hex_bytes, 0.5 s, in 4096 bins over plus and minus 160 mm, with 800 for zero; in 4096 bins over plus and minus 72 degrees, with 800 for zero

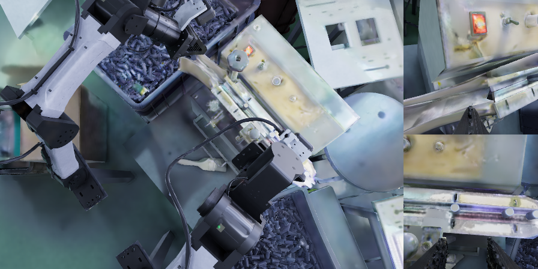R 150 567 50, 47 76 46, 69 1 -73, 34. L 0 606 302, 71 70 -6, 34 -42 -84, 0. Camera 953, 0 99 16, 100 0 0

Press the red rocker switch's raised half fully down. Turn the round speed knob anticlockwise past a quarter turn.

9573BAC327DA8F8880A208C87B09D077A841833FFF
